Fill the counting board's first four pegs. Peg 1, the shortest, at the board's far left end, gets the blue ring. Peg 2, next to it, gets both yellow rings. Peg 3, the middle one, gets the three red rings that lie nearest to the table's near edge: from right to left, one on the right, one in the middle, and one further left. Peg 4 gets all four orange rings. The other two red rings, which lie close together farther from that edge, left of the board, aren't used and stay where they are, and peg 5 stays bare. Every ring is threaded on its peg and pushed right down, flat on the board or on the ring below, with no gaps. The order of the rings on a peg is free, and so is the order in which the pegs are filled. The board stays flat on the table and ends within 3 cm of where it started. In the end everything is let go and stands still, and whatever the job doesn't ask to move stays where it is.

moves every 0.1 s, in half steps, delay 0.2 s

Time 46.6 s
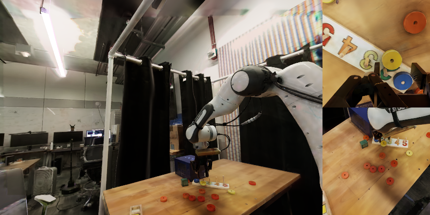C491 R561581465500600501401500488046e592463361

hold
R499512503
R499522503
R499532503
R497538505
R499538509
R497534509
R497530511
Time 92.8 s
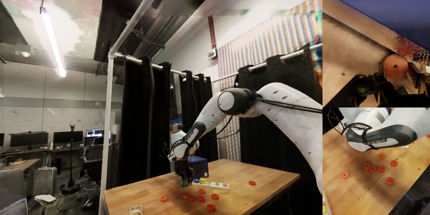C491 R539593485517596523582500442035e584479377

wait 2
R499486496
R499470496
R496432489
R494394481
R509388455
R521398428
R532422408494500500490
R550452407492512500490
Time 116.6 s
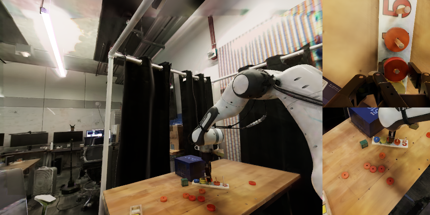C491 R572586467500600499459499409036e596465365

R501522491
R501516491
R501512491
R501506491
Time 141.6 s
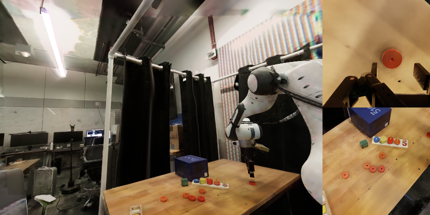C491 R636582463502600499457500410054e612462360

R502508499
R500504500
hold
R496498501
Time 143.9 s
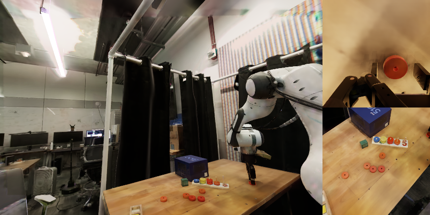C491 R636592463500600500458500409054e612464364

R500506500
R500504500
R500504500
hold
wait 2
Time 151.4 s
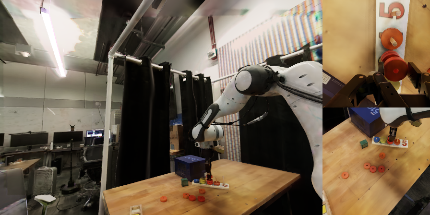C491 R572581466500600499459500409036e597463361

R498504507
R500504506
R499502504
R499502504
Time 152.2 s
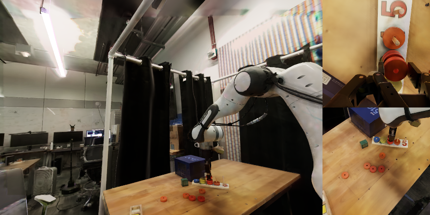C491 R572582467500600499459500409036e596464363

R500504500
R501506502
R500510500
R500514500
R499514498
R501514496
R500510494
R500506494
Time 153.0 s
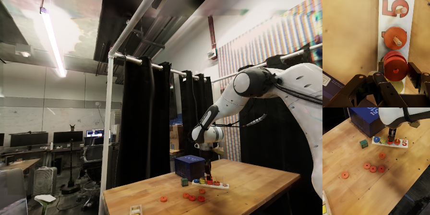C491 R572583467500600499459500409036e596464363

R500502494
R500502494
R500502494
R500502494
R500502494
R500502494
R500502494
R500502494
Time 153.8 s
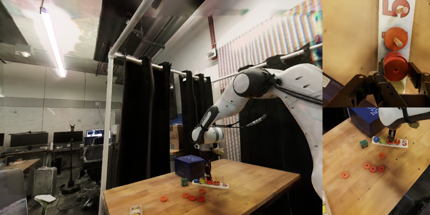C491 R572584467500600500459500409036e596464364

R500502494
R500502494
R500502494
R500502494
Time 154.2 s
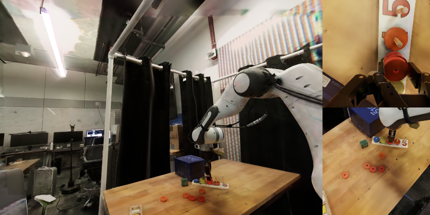C491 R572584467500600500459500409036e596464363

R500502494
R500502494498500501519
R501502496498500501519
R501502496498500501519
R498496501500500500511
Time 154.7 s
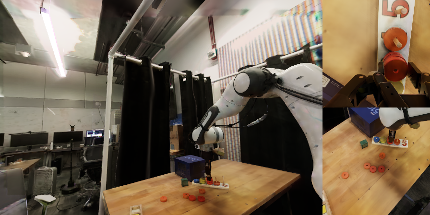C491 R572584467500600500459500409039e596464363

R497490509
R497488511
R497488511
R497488511
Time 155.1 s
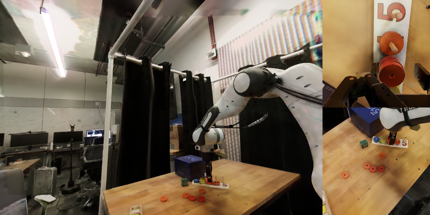C491 R572586465500600499459499409054e596464363

R497492509
R499496504
hold
hold
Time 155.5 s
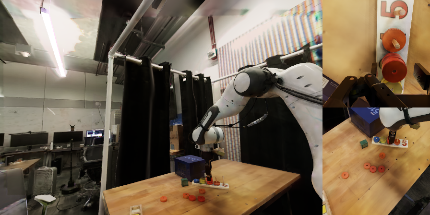C491 R572584467500600500459500409054e596464363

R499490498
R499478498
R490450488
R480424477
R461438456
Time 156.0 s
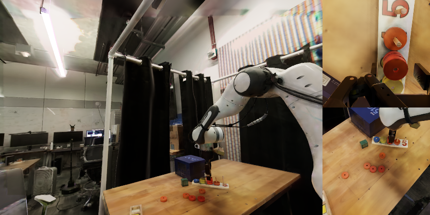C491 R572583467500600501459501409054e596463362

R445464438
R442492430
R447520426497504499500
R458532434497506499500
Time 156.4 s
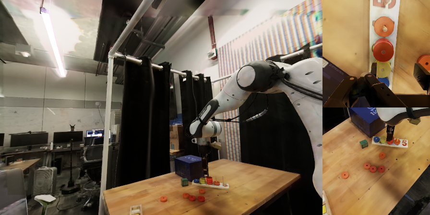C491 R565574464499600501461501408054e596461358

R471534446
R481526460
R485522467
R487516473
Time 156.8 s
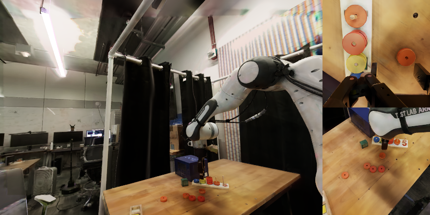C491 R558578455499600498461498408054e595459355

R490514476
R491512478
R491512480
R495508483
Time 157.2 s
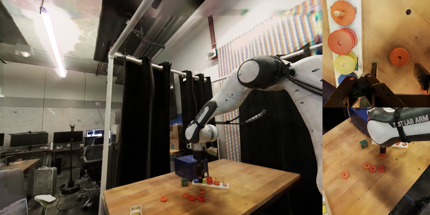C491 R555581452499600498460498408054e594459354

R497510484
R497512484
R500512485
R501510489
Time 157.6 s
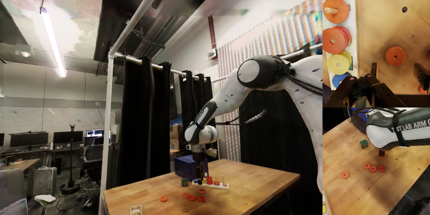C491 R553582450499600498460498408054e594459354

R501506491
R502504493
R502504493
R502504493
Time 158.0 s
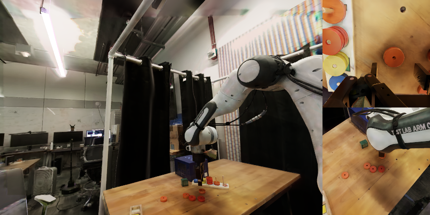C491 R553583450499600498460498408054e593459354

R504502492
R505500494
R503498497
R504496499
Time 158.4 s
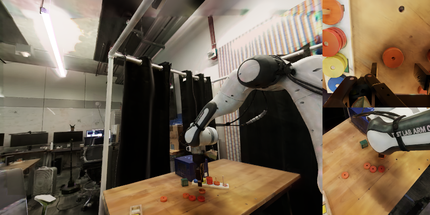C491 R553584449499600499458499409054e593459354

hold
hold
hold
hold
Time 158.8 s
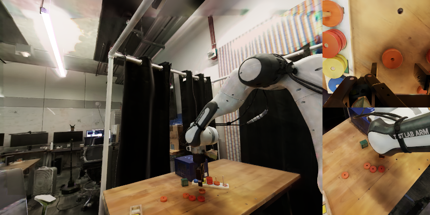C491 R553583449500600500458500409054e594459353

hold
R500512500
R500522500
R500534500
R499538503
R497540505
R498536507
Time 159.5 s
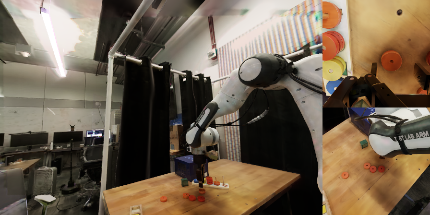C491 R554585448500600500458500409054e594459353

R496532508
R496530508
R496530508
R496524508
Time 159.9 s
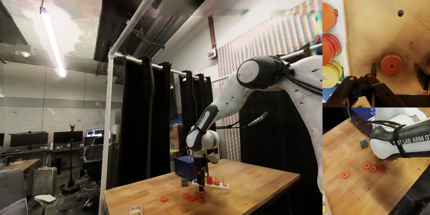C491 R554589447500600500458500409054e593460355

R496522508
R496522508
R496518508
R496516508
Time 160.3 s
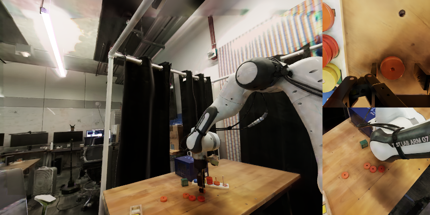C491 R554591447500600500458500409054e593460356

R496514508
R496512508
R496510508
R496506508
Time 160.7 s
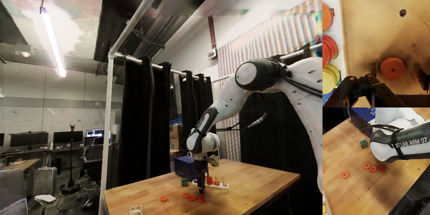C491 R554592447500600500458500409054e592461356

R496502508
R498498507
R498498507
R499498504
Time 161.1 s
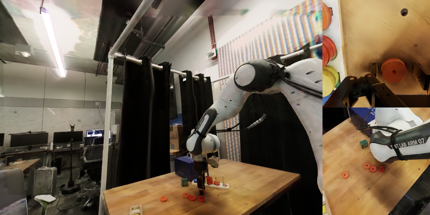C491 R554593448500600500458500409054e592461357

hold
hold
hold
R503500497
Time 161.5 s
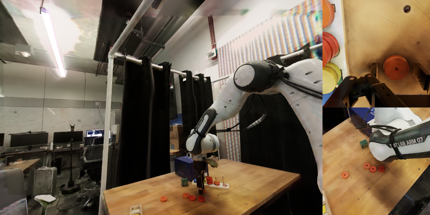C491 R553593449499600500458500409054e592462358

R503500497
R503500497
R503498497
R503498497
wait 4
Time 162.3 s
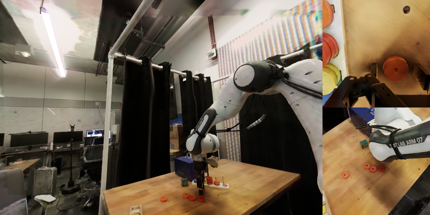C491 R553593448500600500458500409054e592462358

R500498500500500500460
R500498500500500500460
R500498500500500500460
R500498500500500500460
R501500497500500500465
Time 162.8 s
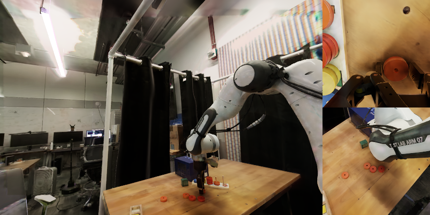C491 R553593449500600500458500409039e592462358

R501500497500500500465
R499500498500500500465
hold
hold
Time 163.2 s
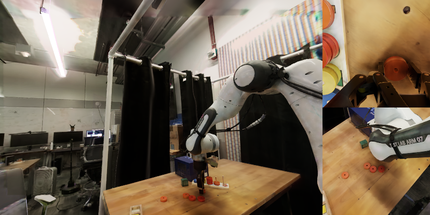C491 R553593449500600500458499409036e592461358

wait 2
R501486497
R502472499
R521442506
R538414515
R563412526
R577424532
R586440534
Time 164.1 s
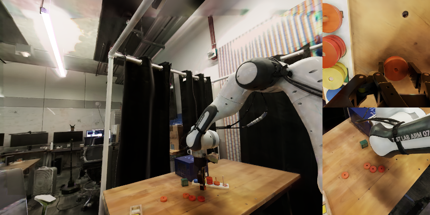C491 R556587450500600499457500410036e593460355

R562466523
R558478524
R550484524
R550486526499494503490
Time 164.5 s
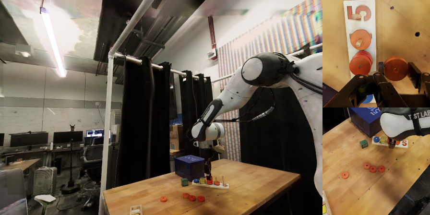C491 R568578454501600500456500410036e597458352

R541486525
R535492525
R526498523
R522502522
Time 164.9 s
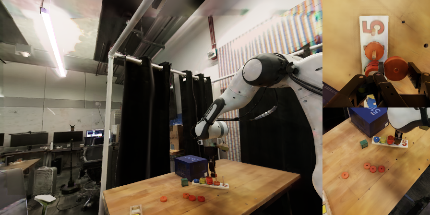C491 R576576457502600500457500410036e599458352

R517506522
R514508523
R509508520
R505514522
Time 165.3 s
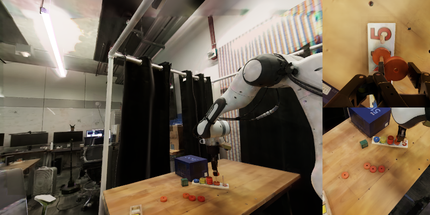C491 R580575459502600500457501410036e600458353

R500518521
R498520521
R498518520
R498512520
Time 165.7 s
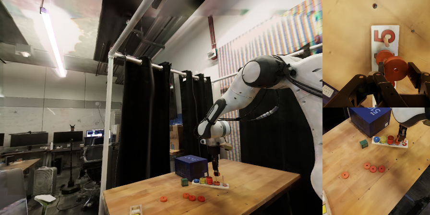C491 R581576460502600500457501409036e600458354

R497508518
R497506516
R497506516
R496506514
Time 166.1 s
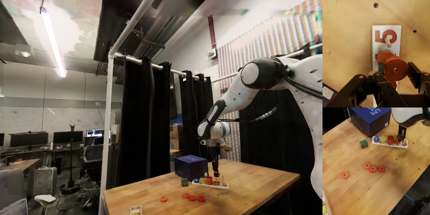C491 R581577460502600499458500409036e600459355

R496506514
R495506510
R495504506
R495502504
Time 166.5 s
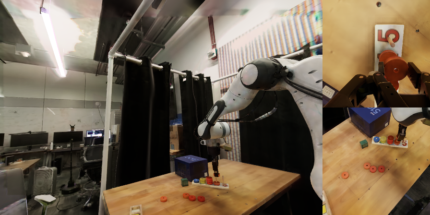C491 R582577462501600499459500409036e600459356

R496500501
R496498499
hold
hold
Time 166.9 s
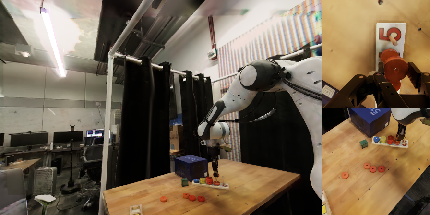C491 R581578462500600499459499409036e600460357

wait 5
R500504500
R499510504
R499510504
R499510504
R499510503
R499508503
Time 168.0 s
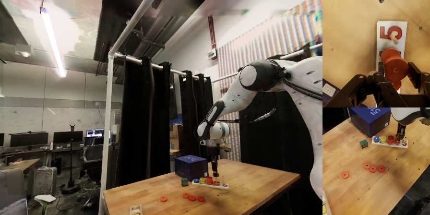C491 R581578463500600500459500409036e600460357

R499506503
R501506502
R501506502
R501504502
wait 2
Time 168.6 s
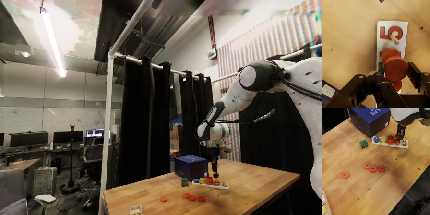C491 R581579463500600499459499409036e599460358

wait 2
R499500503
R499504503
R499508503
R499512503
R500518500
R499524498
R499520496
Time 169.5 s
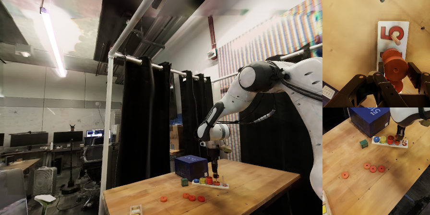C491 R581580463500600500459500409036e599461358

R501520496
R501520496
R500518494
R500520494
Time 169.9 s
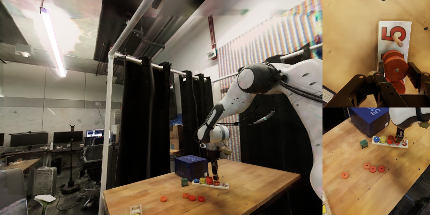C491 R581583463500600499459499409036e599462360

R500522494
R500522492
R500516492
R500510492
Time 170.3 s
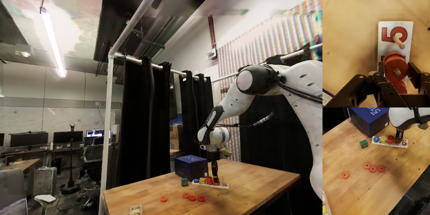C491 R581585464500600499459499409036e599462361

R500506492
R500502492
R501502491
R501502491
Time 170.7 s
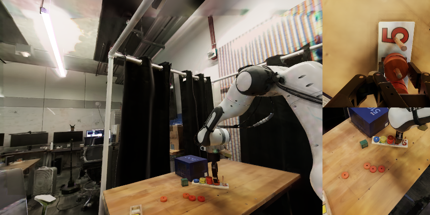C491 R581587464500600499459499409036e599463362

R501502491
R500500492
R500500492
R500500492
R500500492
R500500492
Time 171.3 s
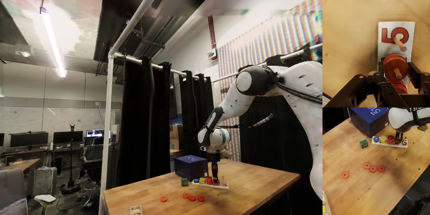C491 R581587464500600500459500409036e599463362

R500500492
R501500496
hold
hold
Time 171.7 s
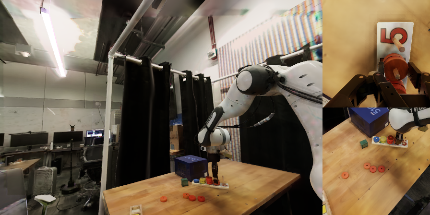C491 R581587463500600500459500409036e599462361

hold
R502500499500500500519
R502500499500500500519
R502500499500500500519
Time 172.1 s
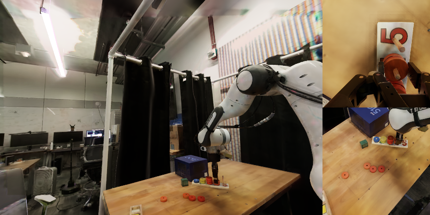C491 R581587463500600500459500409036e599462361

R501498502500500500511
R500494506
R500492508
R499492509
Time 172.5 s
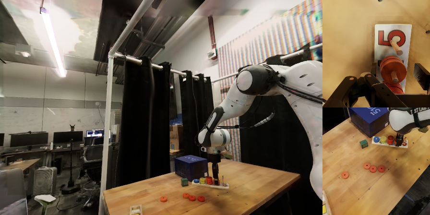C491 R581588462500600499459499409054e599462361

R498494507
R498496507
R499498504
hold
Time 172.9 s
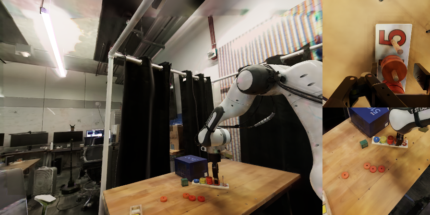C491 R581587462500600499459499409054e599462361

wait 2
R500486500
R498472501
R481440491
R462412478497502499500
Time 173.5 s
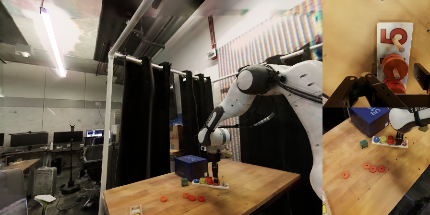C491 R581586463500600500459500409054e599462360

R439424465497504499500
R422446453
R414474447499504498500
R439496454
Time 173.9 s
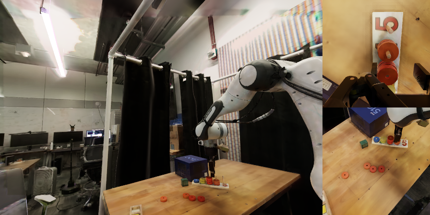C491 R575577462499600500458500409054e599460357

R443512451499504496500
R443516453499504496500
R434518450499504496500
R448514460
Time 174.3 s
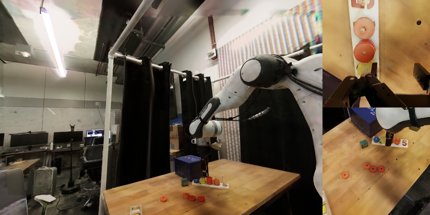C491 R562575457498600500456499410054e596458353

R443514459503504495500
R439516460503504497500
R432518458503504497500
R447516466505502494500
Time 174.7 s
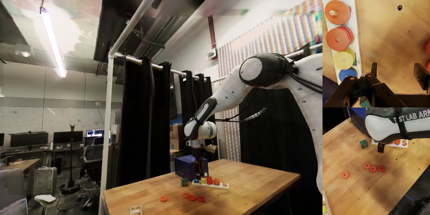C491 R552576451498600498454497411054e594458352

R446518467505502494500
R449520470505502494500
R449520470505502496500
R459520477
